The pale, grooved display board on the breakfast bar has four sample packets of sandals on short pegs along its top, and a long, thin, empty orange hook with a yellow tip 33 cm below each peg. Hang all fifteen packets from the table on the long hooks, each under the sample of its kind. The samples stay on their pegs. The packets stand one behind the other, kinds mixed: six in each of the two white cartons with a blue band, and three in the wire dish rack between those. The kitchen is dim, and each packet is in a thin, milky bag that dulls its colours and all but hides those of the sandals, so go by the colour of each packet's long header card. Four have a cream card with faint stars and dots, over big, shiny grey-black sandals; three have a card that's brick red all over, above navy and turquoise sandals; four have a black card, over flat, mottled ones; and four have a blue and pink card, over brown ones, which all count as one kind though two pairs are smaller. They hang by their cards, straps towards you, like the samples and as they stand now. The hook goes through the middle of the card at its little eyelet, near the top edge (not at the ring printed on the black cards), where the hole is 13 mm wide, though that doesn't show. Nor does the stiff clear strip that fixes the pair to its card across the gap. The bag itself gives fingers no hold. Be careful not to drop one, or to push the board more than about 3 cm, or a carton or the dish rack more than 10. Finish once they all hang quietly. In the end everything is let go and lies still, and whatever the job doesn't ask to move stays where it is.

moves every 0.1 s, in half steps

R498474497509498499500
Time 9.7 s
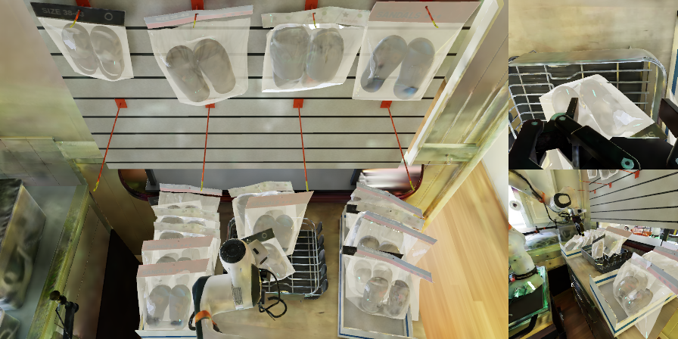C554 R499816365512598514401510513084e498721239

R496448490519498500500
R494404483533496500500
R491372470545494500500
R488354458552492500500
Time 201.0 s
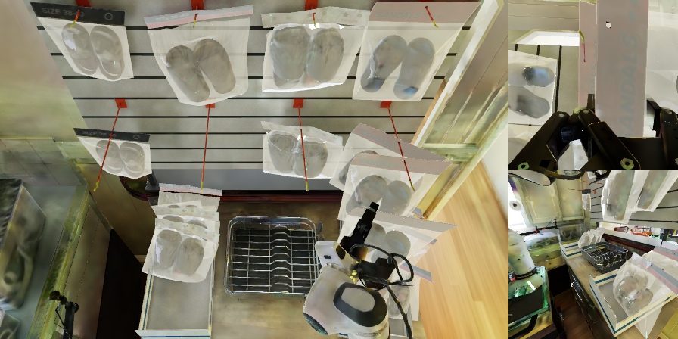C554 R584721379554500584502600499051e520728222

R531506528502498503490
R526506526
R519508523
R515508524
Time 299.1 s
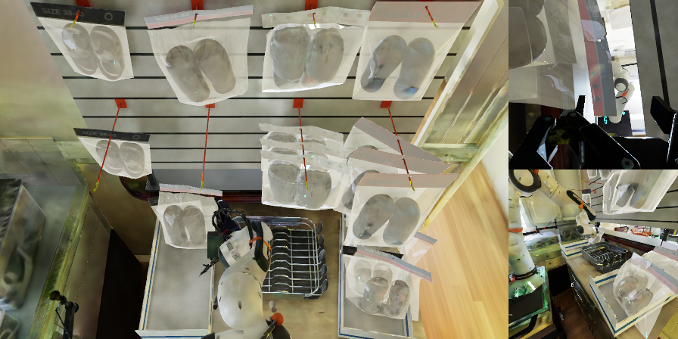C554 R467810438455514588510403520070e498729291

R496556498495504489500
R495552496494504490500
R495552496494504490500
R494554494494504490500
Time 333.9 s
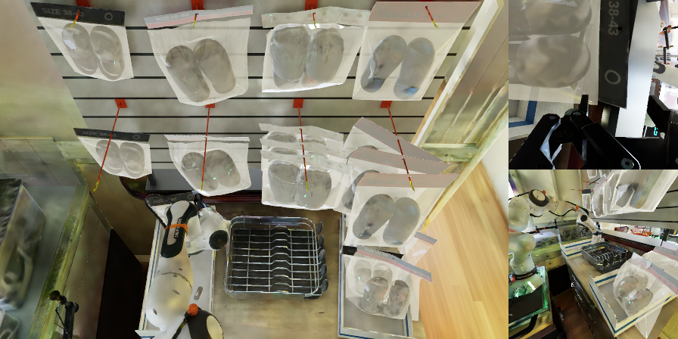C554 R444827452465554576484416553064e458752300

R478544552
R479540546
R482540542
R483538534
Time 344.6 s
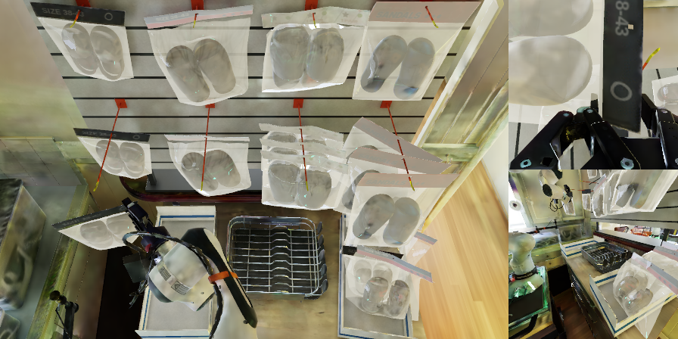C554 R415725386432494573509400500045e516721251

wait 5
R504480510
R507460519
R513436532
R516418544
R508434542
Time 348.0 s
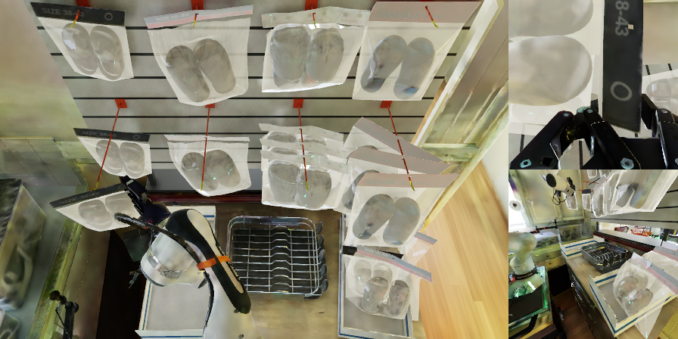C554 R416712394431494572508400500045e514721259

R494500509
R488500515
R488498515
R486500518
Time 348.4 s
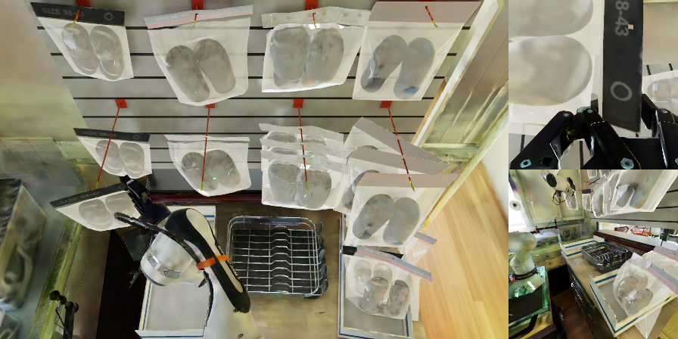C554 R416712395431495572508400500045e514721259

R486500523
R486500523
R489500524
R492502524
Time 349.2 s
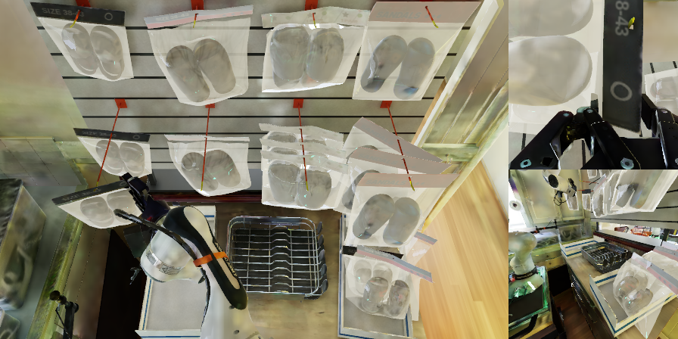C554 R416714398431495572508400501045e512721260

R491496513
R491496513
R490498511
R493498507
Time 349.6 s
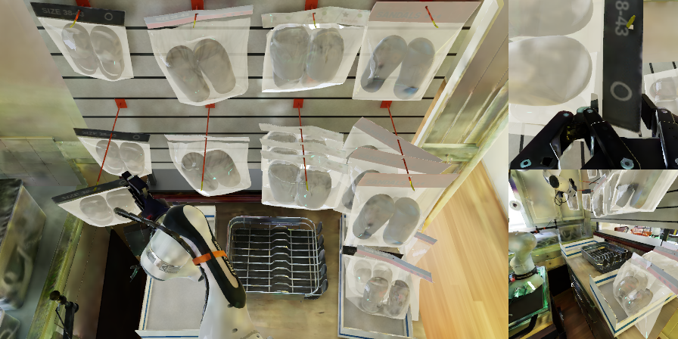C554 R415713399431495572508400500045e511721261

R496498505
hold
hold
hold
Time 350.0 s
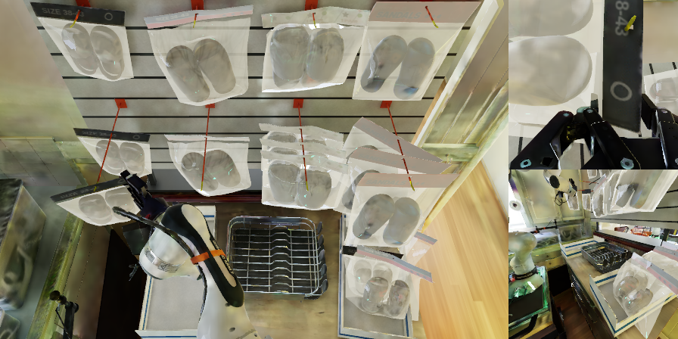C554 R414713400431494572508400500045e510721262

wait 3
R501502513501502502490
R503502531
R505504561498512501490
R506504586497522499490
R502504586497524499490
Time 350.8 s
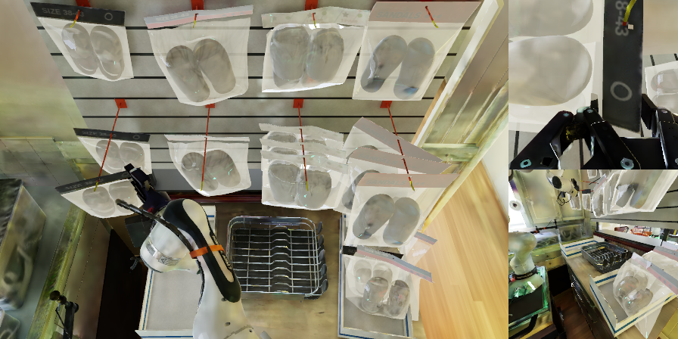C554 R416713406434493575510400500045e506721264

R497504586497526499490
R499506581496526498490
R502504572498524497490
R505502561500522496490
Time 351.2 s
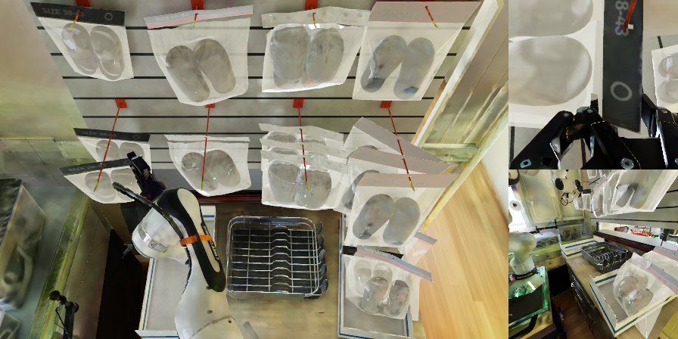C554 R416713417441494581511401500045e496722269

R505502549500518496490
R507502541499514494490
R507504533499510494490
R506504529498508497490
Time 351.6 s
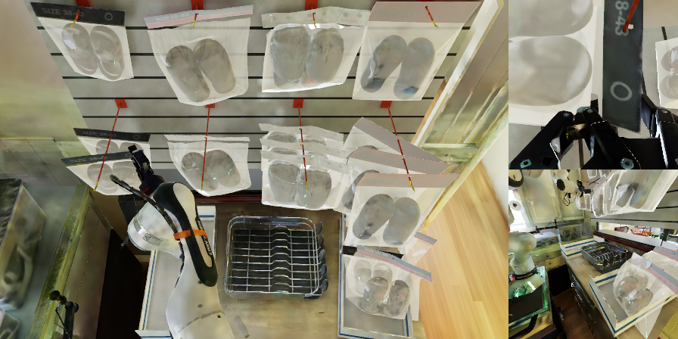C554 R416713422445494583510400499045e491723272

R505506527496508498490
R505506527496506498490
R505506527496506498490
R506506520497506499490
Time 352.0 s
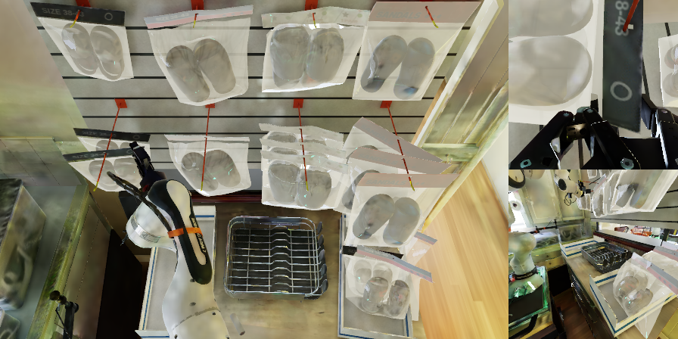C554 R416713425445494584509400499045e488724274

R504506514497506499490
R504506510
R504504507
R506504506
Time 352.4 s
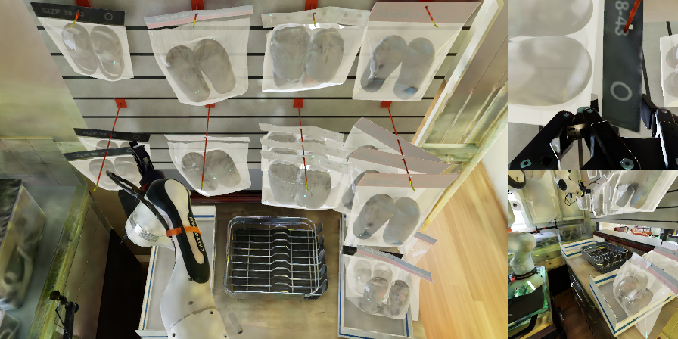C554 R416713426446494584509400499045e487724275

R506504506
R505506504
R504504502
hold
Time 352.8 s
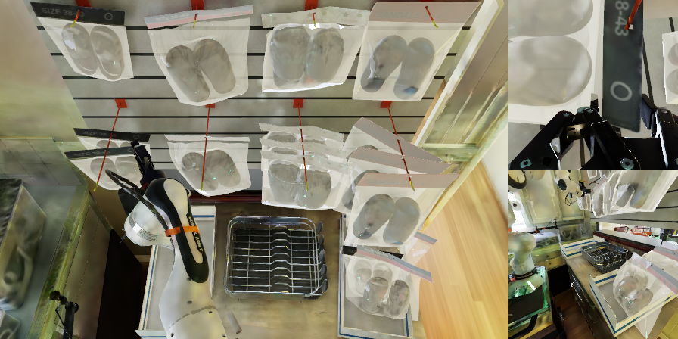C554 R416714427447495585509400500045e486724275

hold
hold
R499500498500500500524
R499500498500500500524
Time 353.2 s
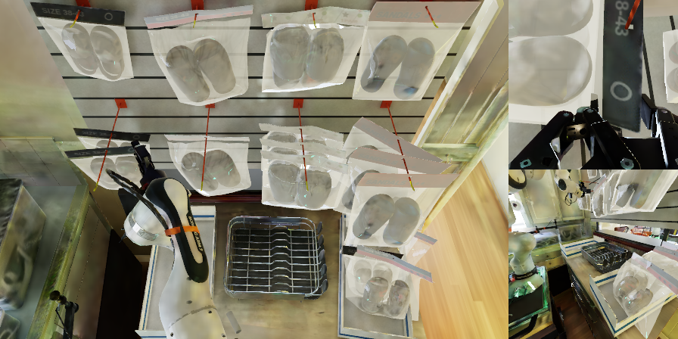C554 R416714427448495585510400500048e486724275

R499500498502500499524
R500502500501500497517
R500506500501500497508
R500508500
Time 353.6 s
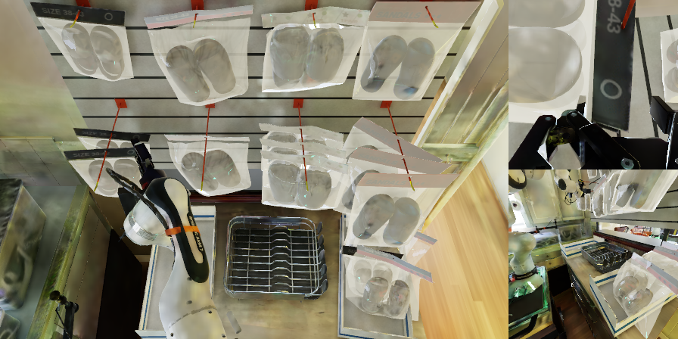C554 R416713427448495585510401500069e486724275

R500508500
R502506499
R501504497
R501504497
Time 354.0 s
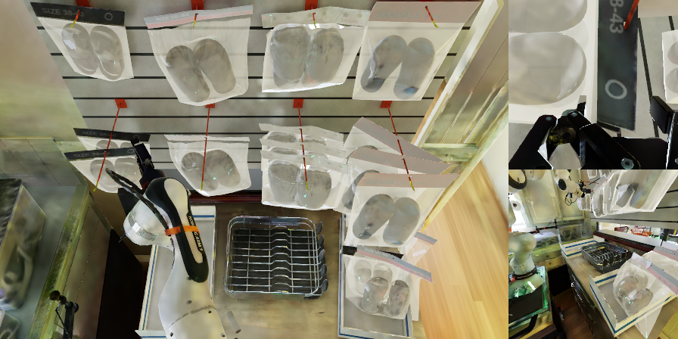C554 R416713427448495585509400500068e486725275

R501504497
R501504497
R510504482
R519504467
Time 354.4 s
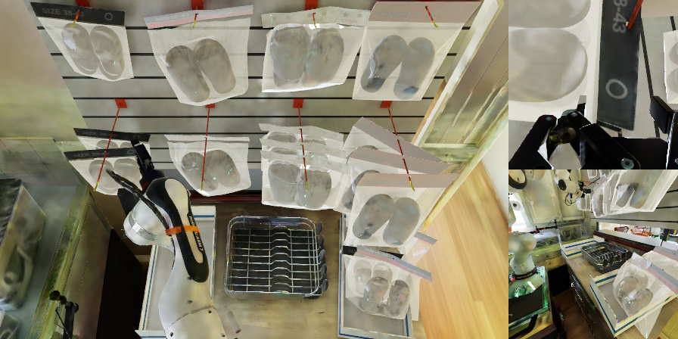C554 R416714427448495585509400500068e487724275

R523508439500492500500
R523510412501486502500
R518508411501486502500
R502514402502478503500
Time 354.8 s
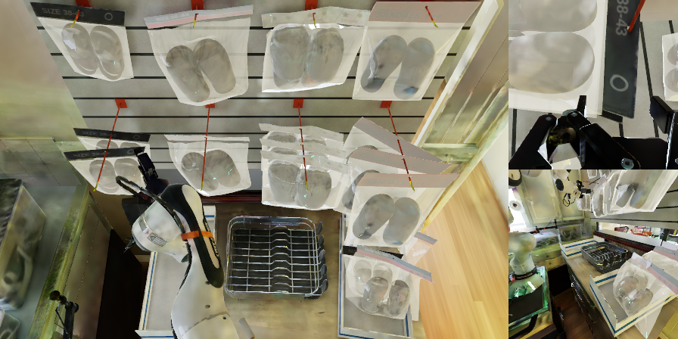C554 R419716419446496584507400501068e494722270

R489520396504472502500
R478528389504466502500
R480524411504472502500
R482522407506470499500
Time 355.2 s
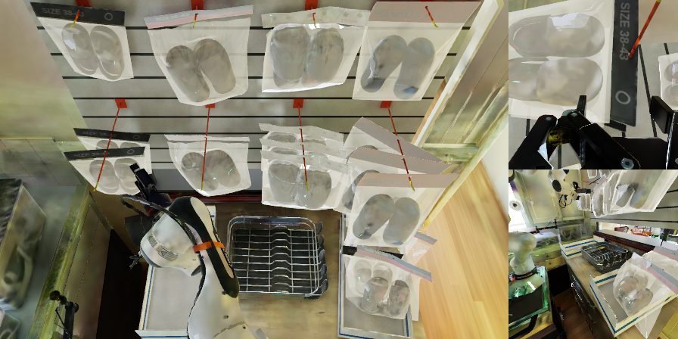C554 R417720408438496578507400501068e505721264

R483520402508466495500
R486514410508470495500
R494508412511470491500
R502502416514470484500
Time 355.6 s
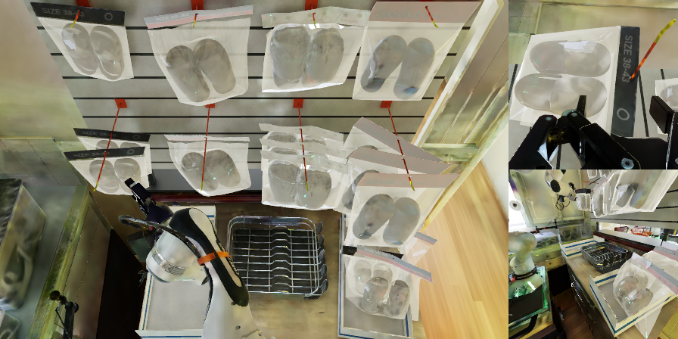C554 R416722397429498570498400495068e514721260

R511494423517470475500
R517488428519474469500
R524488433518476465500
R526488436519480462500
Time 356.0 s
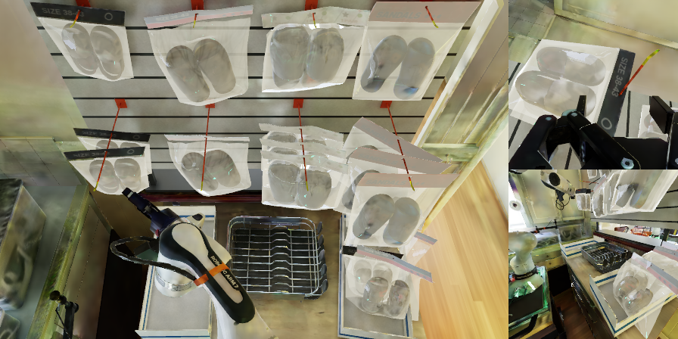C554 R418720389422504562480404482068e524723257

R525492437520480460500
R524494436520482460500
R526502439516482457500
R531510443513482457500
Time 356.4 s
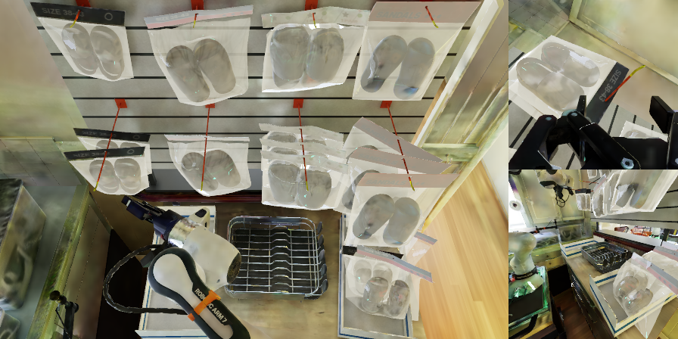C554 R422716382419514558462414467068e529724249

R538520451508486457500
R537526458504488462500
R533526465501492468500
R527528471497494473500
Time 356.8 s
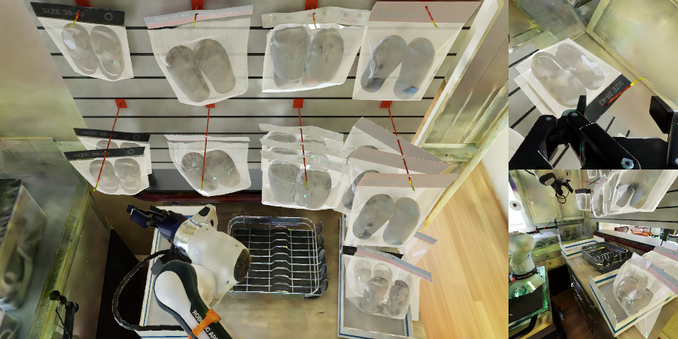C554 R427717377420525555448425458068e528725241

R523528476493496478500
R521528480493496481500
R522526482492498484500
R523526483492498484500
